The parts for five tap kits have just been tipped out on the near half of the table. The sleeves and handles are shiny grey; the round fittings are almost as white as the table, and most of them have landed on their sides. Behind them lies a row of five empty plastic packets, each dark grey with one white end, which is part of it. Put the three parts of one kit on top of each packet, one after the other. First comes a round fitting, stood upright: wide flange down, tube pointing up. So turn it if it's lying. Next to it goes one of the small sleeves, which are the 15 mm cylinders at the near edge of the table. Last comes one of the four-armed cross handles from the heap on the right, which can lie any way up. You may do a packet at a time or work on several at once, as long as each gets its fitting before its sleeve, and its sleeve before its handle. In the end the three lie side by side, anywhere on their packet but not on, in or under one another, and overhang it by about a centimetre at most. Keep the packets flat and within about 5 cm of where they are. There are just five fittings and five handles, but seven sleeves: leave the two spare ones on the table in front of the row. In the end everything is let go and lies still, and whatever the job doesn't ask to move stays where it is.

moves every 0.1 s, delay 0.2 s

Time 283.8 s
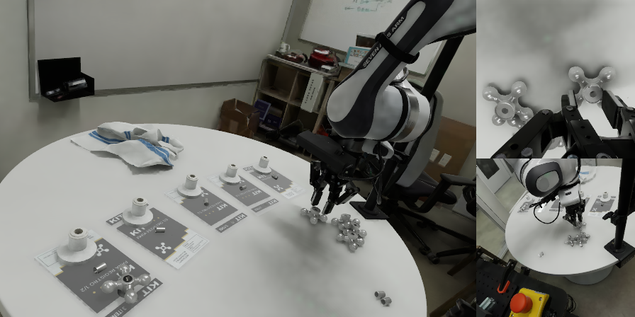C524 R573594412501600502445499583033e597439347

R495508503
R496507503
R497506502
R499503502
hold
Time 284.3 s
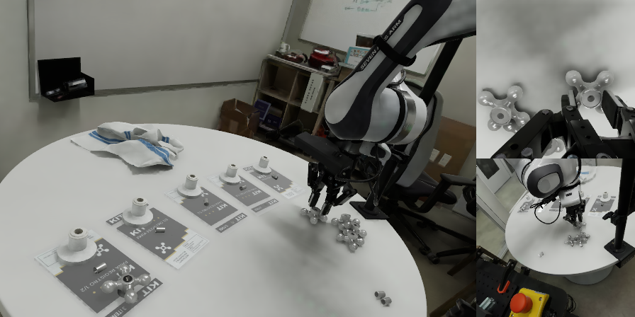C524 R572596413500600501445499584033e597440347

hold
hold
R500498498
R500499498
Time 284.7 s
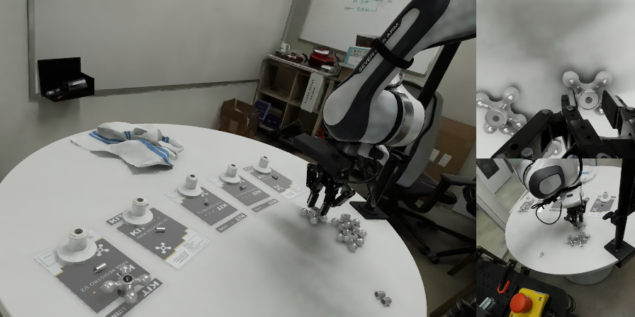C524 R571596413499600502445498584033e597441348

R501499498
R501499499
R501499499
R501499499
R501499499
R501499499500499500466
R501499499500499500466
R501499499500500500469
R501499499500500500476
R501499499500500500477
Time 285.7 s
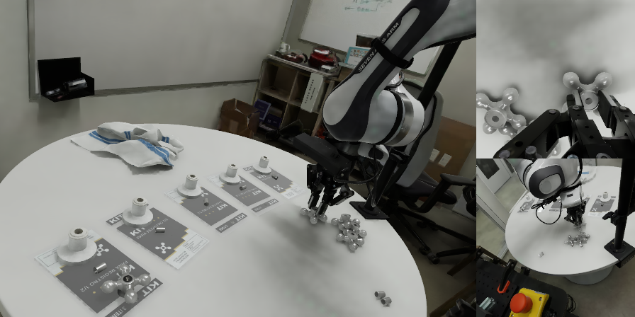C524 R571596413499600502445498583023e597440348

R501499499500500500477
R501499499
R501499499
R501499499
R501499499
R499484498
R498470497499499500490
R477460485499491499490
R458456471499482499490
R441463456498475498490
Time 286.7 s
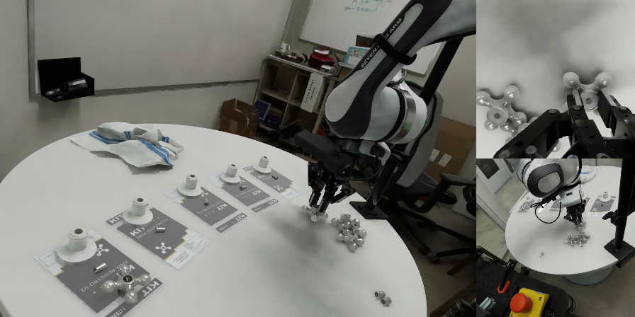C524 R570592413498600502443497582023e597437346

R432473447498471497490
R430484445498470497490
R431491447499469496490
R433496451499469496490
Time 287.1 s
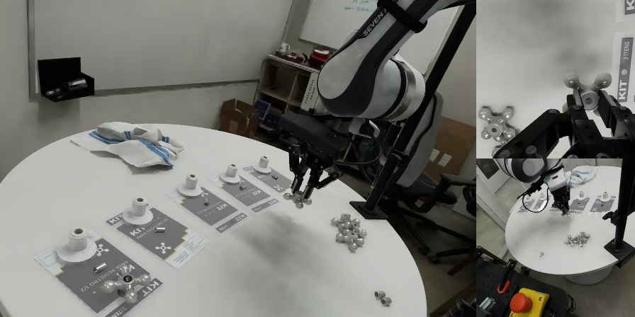C524 R549582399497600502424496564023e593431337

R432498454499468496490
R429499457499468497490
R427501460499468497490
R426506461499468497490
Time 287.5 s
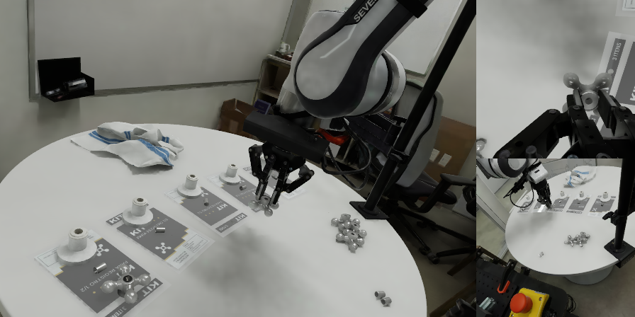C524 R529580382497600501407497537023e587431329

R426511462500468497490
R437524470500473497490
R448536478501478496490
R467543491501486496490
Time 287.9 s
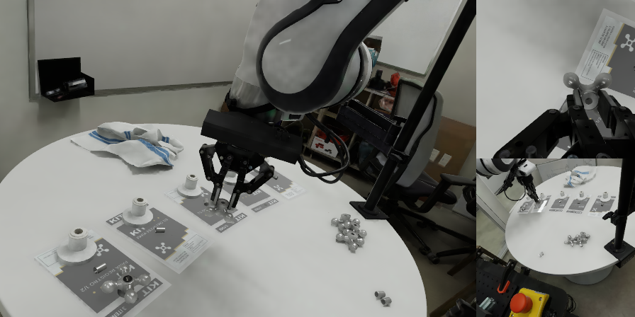C524 R508579366496600499400496505023e582434325

R481545501501492496490
R490539507501496496490
R494531509501498497490
R494521509
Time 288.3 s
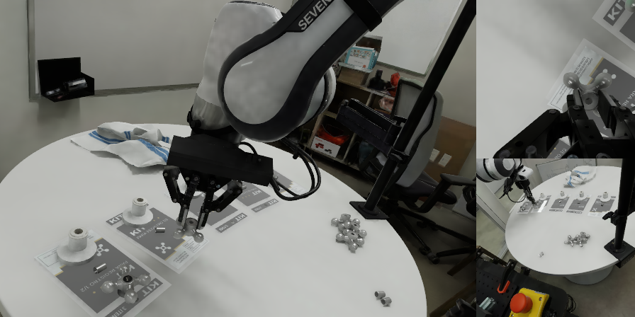C524 R501589362498600499400497494023e577442324

R495513509
R495509509
R496507508
R497507507
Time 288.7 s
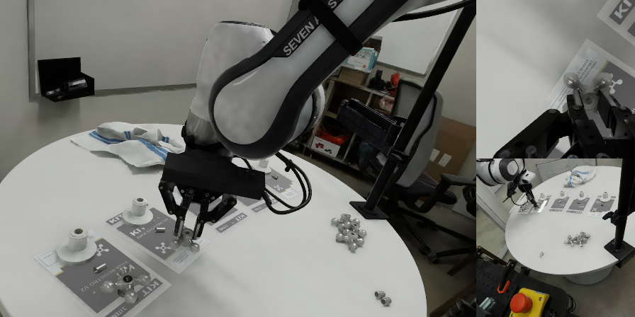C524 R500593362498600499400498494023e575447324

R497507506
R498507505
R499506504
R500503502
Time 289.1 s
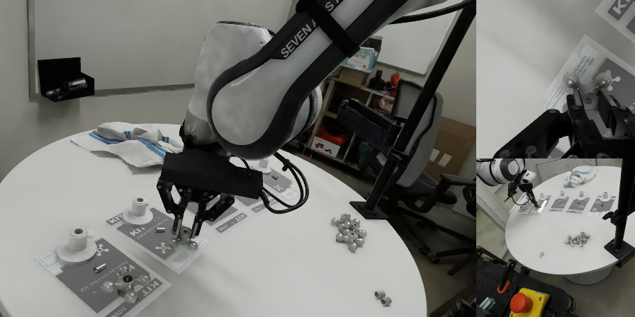C524 R499594363498600499400498493023e575448325

hold
hold
R501498500
R501498499
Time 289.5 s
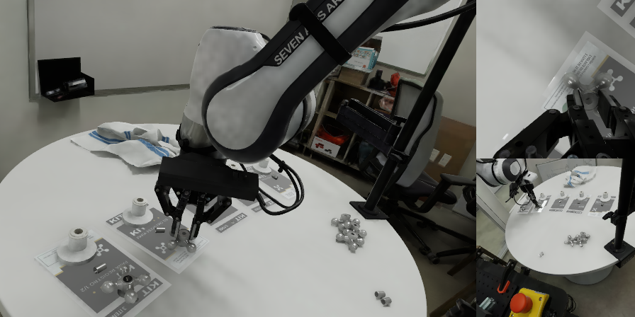C524 R499595364499600500400499492023e574450325

R501498499
R501498499
R501498499
R501498499
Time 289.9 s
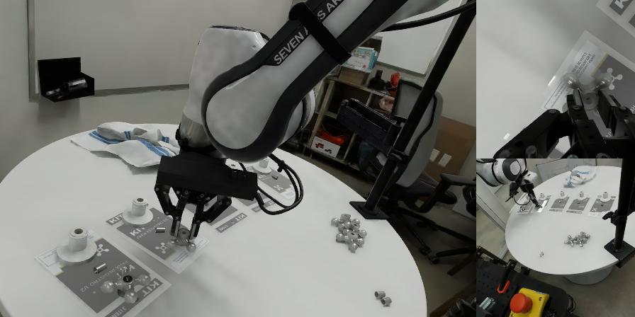C524 R499595364499600500400499493023e574450325

R501498499
R501498499
R501499499500500500514
R502499499500500500511
R502499499500500500511
R502499499500500500505
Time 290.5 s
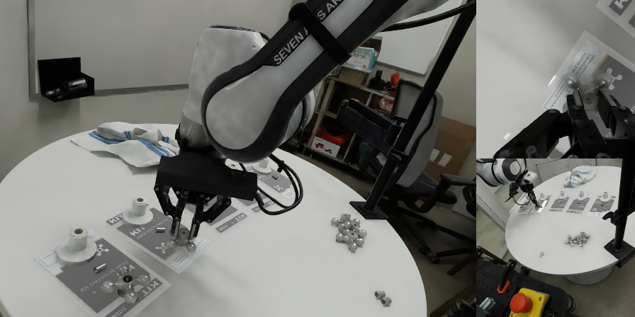C524 R499595364499600500400499493029e574450325

R502499499
R502499499
R502499499
R502499499
hold
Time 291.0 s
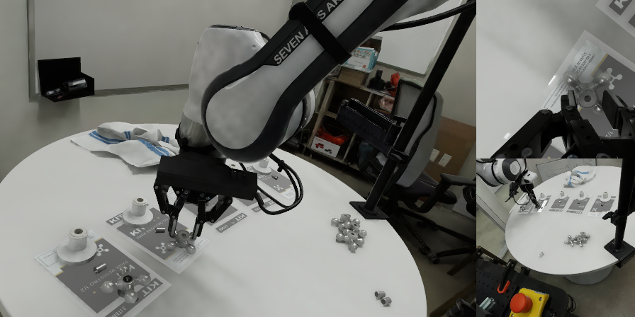C524 R499595364500600500400500493034e574449325

hold
hold
R500486500
R500472501
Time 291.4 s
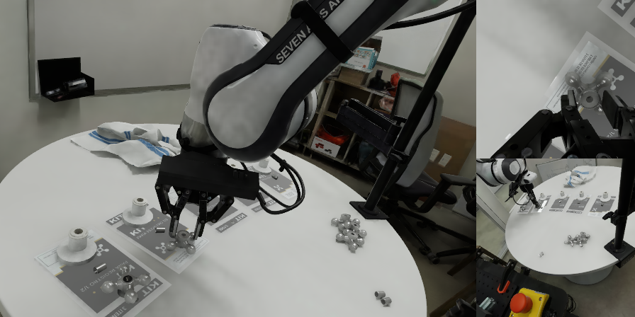C524 R500594364500600500400500493034e575448325

R521463507500506500500
R544459513500512500500
R568469518499517500500
R581479520498521501500
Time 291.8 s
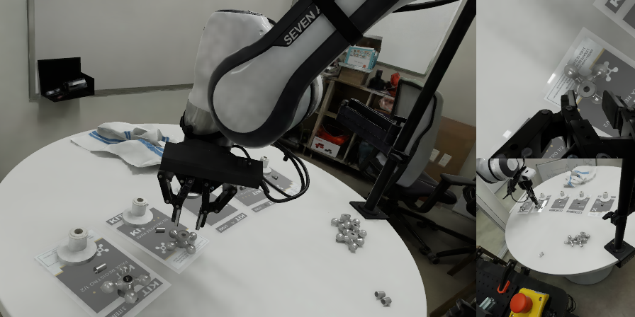C524 R503587366500600501400500497034e578442325

R586488522498523503500
R586494522499523503500
R583496522500524504500
R580495521500524504500
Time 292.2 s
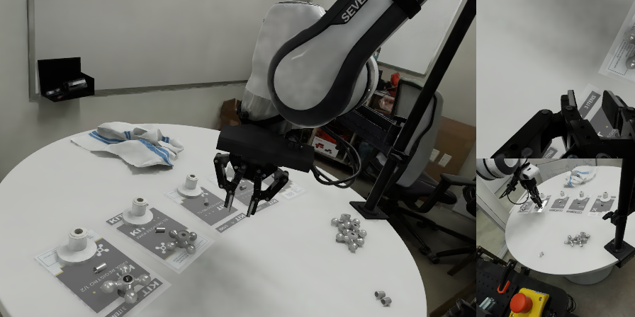C524 R528582375502600500402502518034e586431327

R578494522500524504500
R577493524500524504500
R576493526501523504500
R576493527501523504500
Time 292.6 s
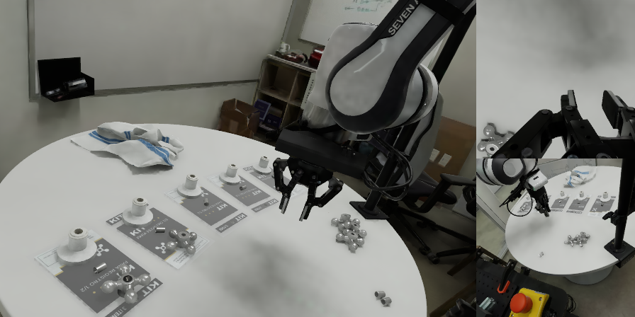C524 R554583382502600499409502542034e595425333

R576493528502522503500
R575494529502521503500
R559501525502516503500
R544509521502512504500
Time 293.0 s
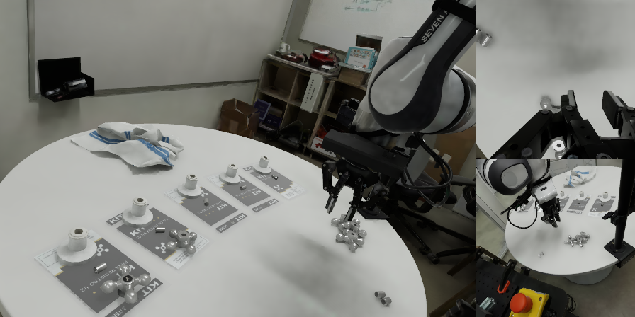C524 R579582390501600498422502563034e605422338

R521510515502506503500
R504508510502502503500
R493507508502500503500
R489506508503499503500
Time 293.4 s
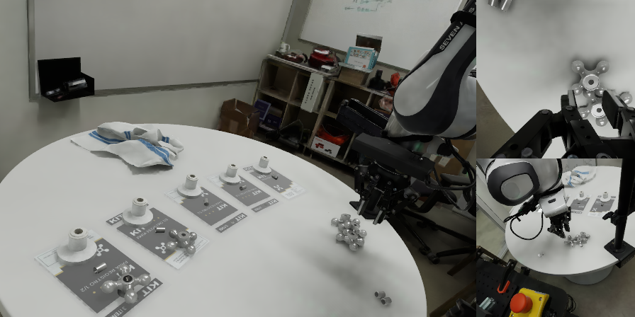C524 R593583394501600498430502572034e610421341

R491506509503499503500
R493506509503499503500
R495506508502499502500
R497505507
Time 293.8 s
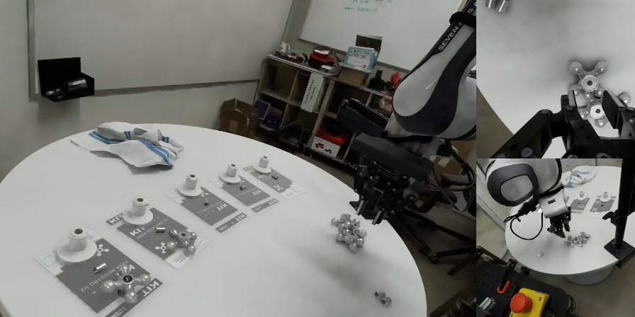C524 R591583394499600499430500572034e610421342

R498503507
R498501505
R498500503
hold
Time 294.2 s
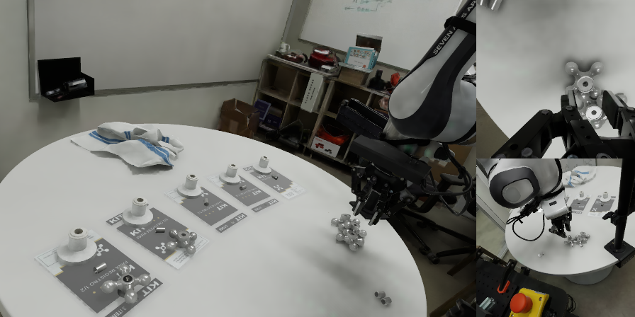C524 R590584395498600500430499571034e610422343

hold
hold
hold
hold
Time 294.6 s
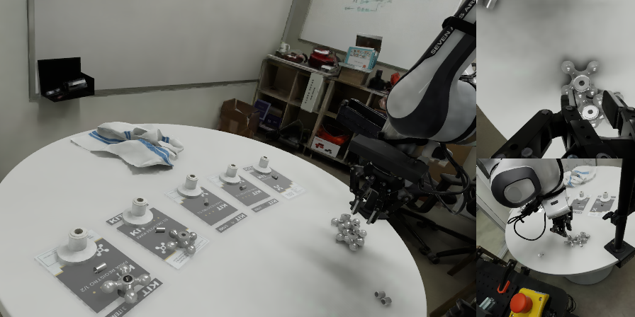C524 R590584396498600500430498571034e610423344

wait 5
R499508500
R498516502
R497517502
R497520504
R497520505
R498519506
R499517506
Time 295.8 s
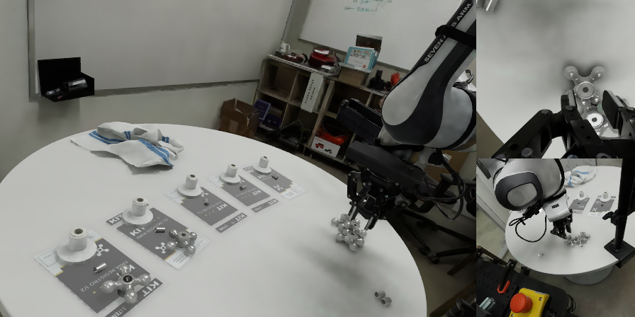C524 R590589395499600499429500571034e609426346

R499515506
R500514505
R499512504
R500510504
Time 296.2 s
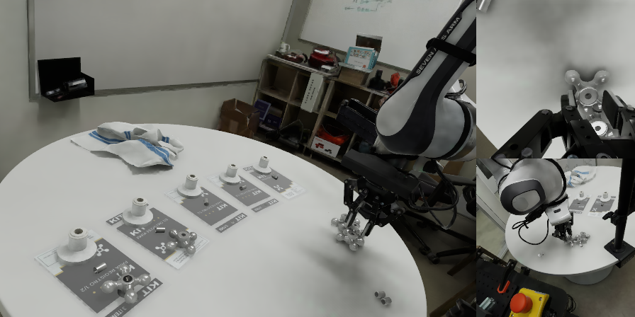C524 R590593395499600499430500571034e608429348

R500508504
R500506504
R499505504
R499504504
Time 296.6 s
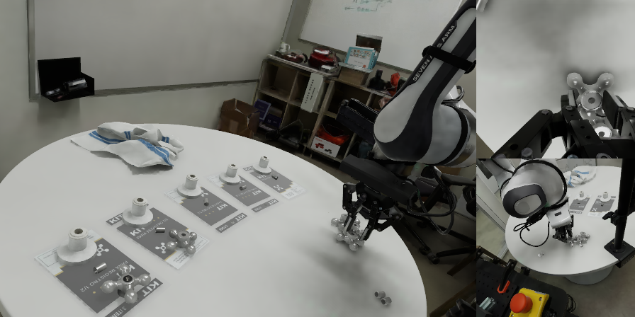C524 R590595394499600499430500571034e608431349

R499503504
R499503505
R499502505
R500502504
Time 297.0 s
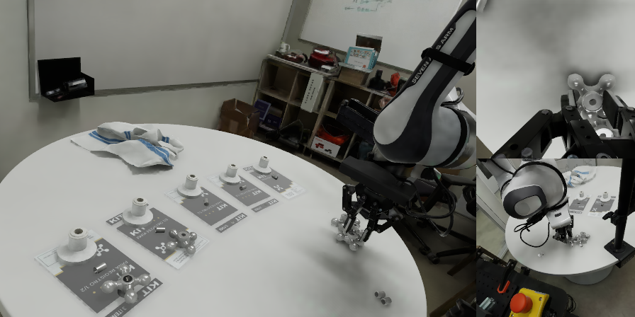C524 R590595395499600499430500571034e608432349

R500502502
hold
hold
hold
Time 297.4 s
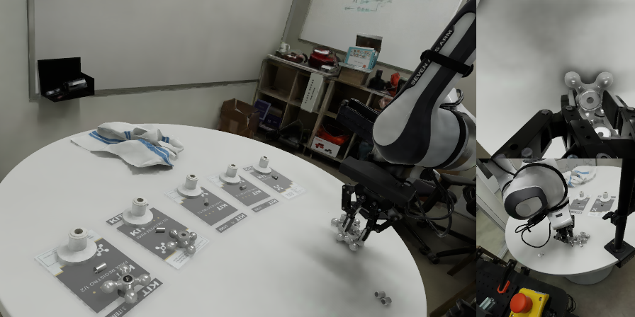C524 R590596395498600500430499571034e608432350

hold
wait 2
R500499500500500500466
R500499500500500500466
R500499500500500500468
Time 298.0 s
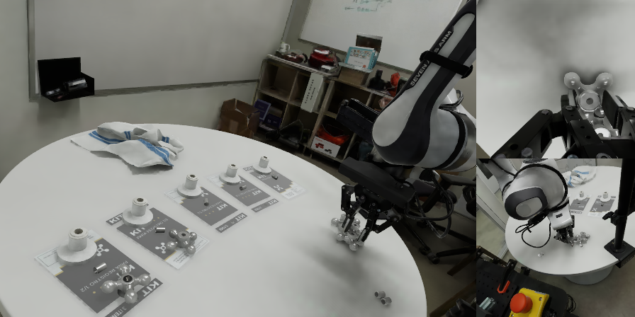C524 R590596395498600500430499571031e608432350

R500499500500500500476
R500499500500500500477
R500499500500500500477
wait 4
R494489493
R488478486500499500490
R466466483500490500490
R447457481500482499490
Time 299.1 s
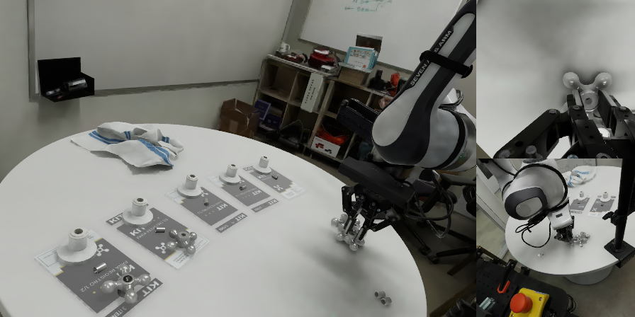C524 R589595396498600501429498571023e607431348

R431458483499473498490
R425464488499467497490
R425474496499463496490
R427485503499462496490
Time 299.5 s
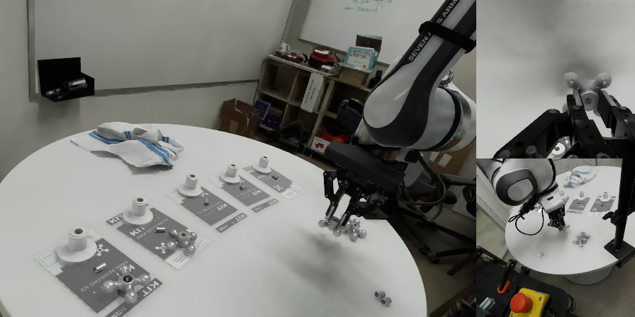C524 R568585391495600501416495553023e602426341

R428494508500461495490
R427501511500461495490
R423508510500460495490
R421514510500460495490
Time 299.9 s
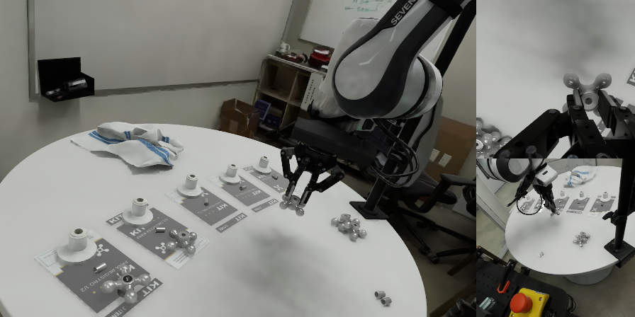C524 R544579390495600501402495517023e596427336

R435527510501467495490
R449538510501474495490
R472544509501484495490
R488545508500490495490
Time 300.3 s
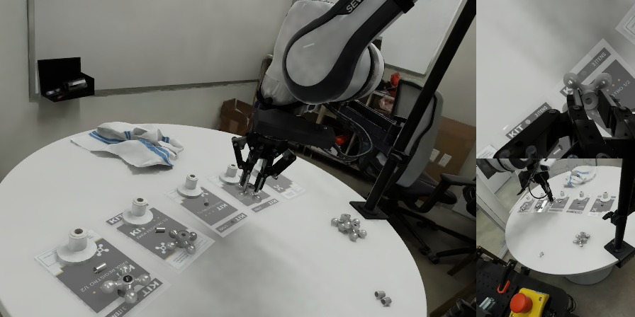C524 R521581390496600500402496482023e590436337

R498538507500495496490
R501529506500497496490
R502518506501498497490
R502510505501498497490
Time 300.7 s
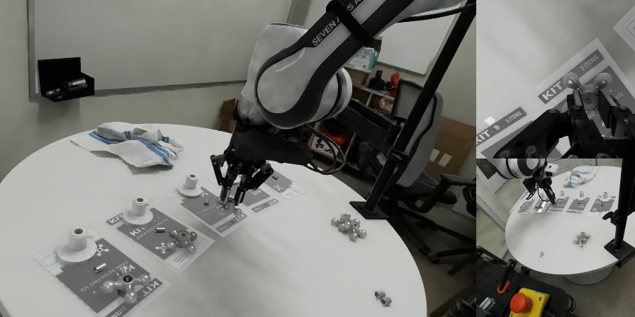C524 R518592391497600499403497476023e585445339

R502505505501498497490
R503504504501498497490
R504504503501498497490
R505505502501498497490
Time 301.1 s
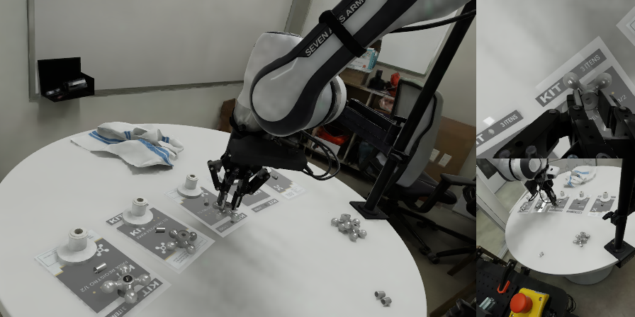C524 R517593392497600499403497476023e584448340

R505505502500499497490
R504504501
R502502501
hold
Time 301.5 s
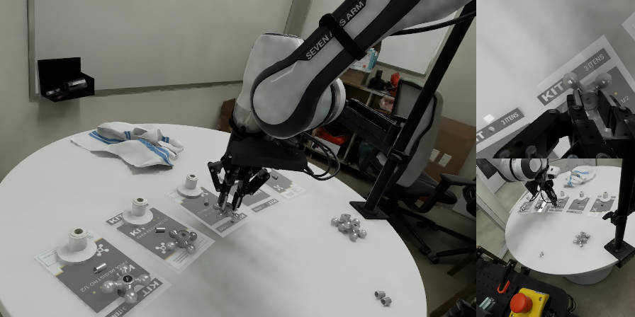C524 R518594392499600500404499473023e584449340

hold
hold
hold
hold
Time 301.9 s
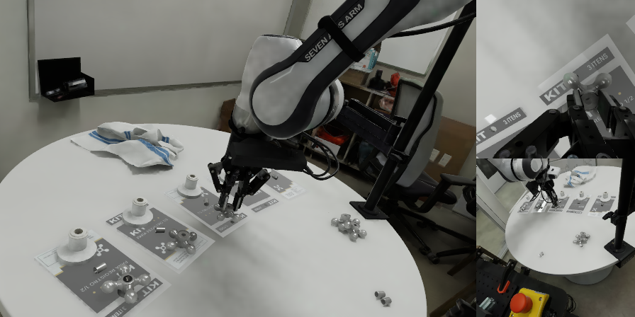C524 R518595393500600500404500474023e584449340

hold
hold
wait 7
R501499500500500500514
R501499500500500500511
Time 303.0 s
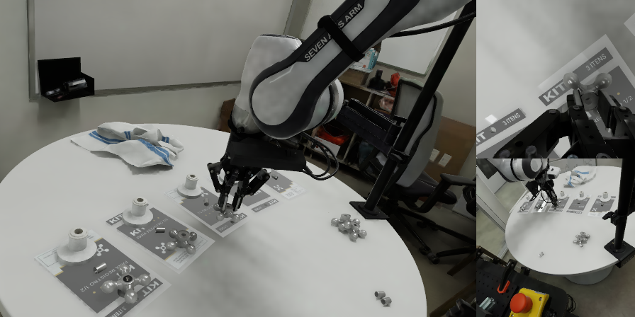C524 R518595392500600500403500474023e584449340

R501499500500500500511
R501499500500500500505
hold
hold
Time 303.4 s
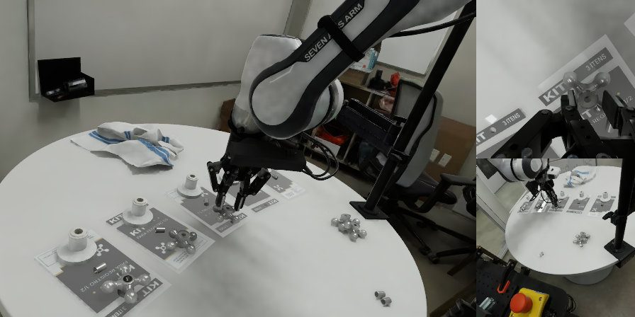C524 R518595392500600500403500474034e585448340

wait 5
R501487500
R502474500
R519463505498509498500
R537456509496517496500
R558465515493527493500
R571476518491533492500
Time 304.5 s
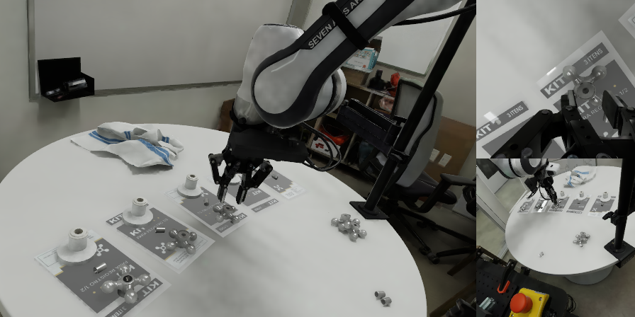C524 R520588394501600499402501480034e587444340

R577488519491537492500
R577495518491538491500
R574498517492539490500
R571498517493539489500
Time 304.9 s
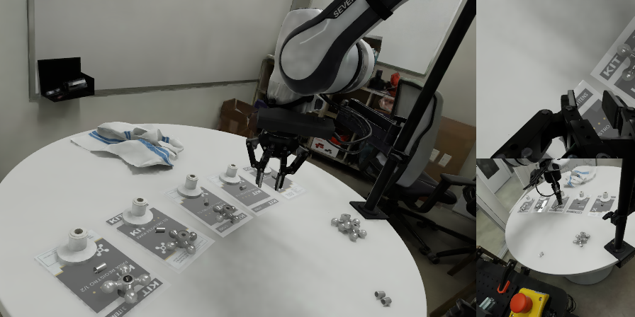C524 R543581402510599490402511514034e593438342

R568497518494539488500
R566497519495538487500
R564497522496537487500
R563498524497537486500
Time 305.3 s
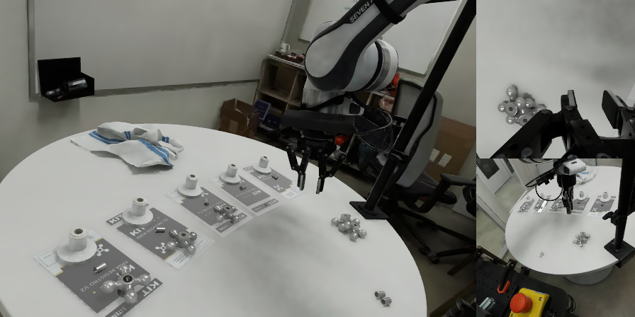C524 R568581409519596478417527549034e598437346

R548508519498530489500
R535519513499522492500
R514521507499513496500
R500519505499507498500
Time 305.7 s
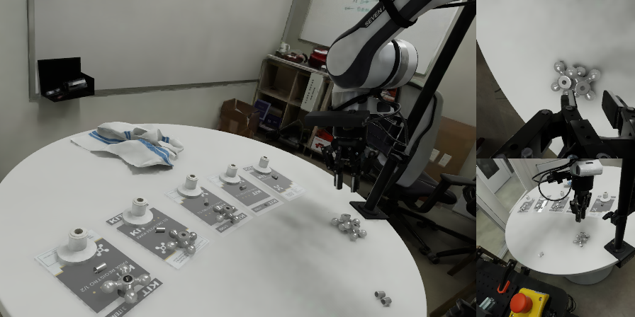C524 R588579414524592470441538571034e601438349

R492513505500503500500
R490508506
R490506506
R490506505
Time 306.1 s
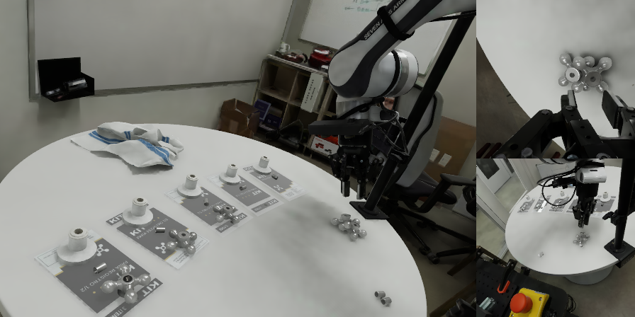C524 R590582414525592468446540574034e601441351

R493506505
R496505503
R499504502
R501502501
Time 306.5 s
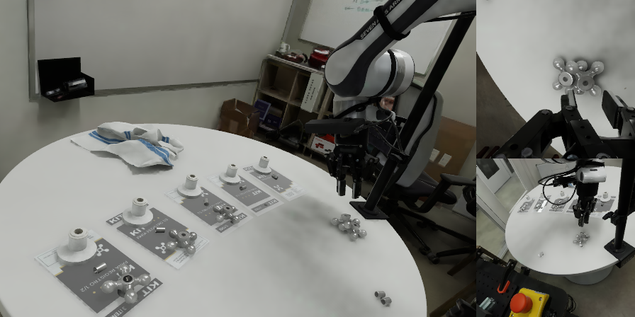C524 R588583415523592468446539575034e600442351

hold
hold
R500498499
R500498499
